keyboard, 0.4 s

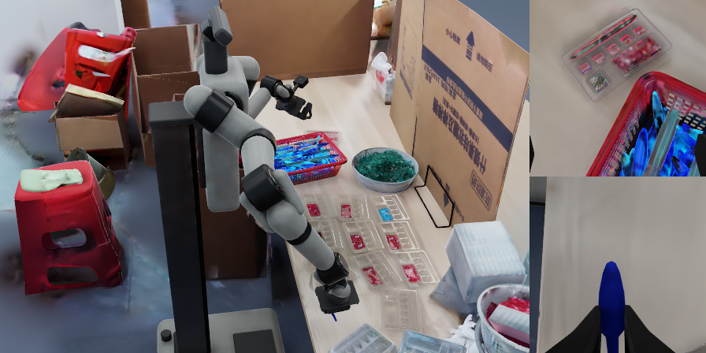R 180 1222 1154, -7 94 33, 97 -1 26, 13. L 132 1095 2028, 46 71 54, 76 1 -65, 89. Base. Camera 1283, 0 56 83, 100 0 0

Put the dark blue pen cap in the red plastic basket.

R> a1 f1 s1 x4
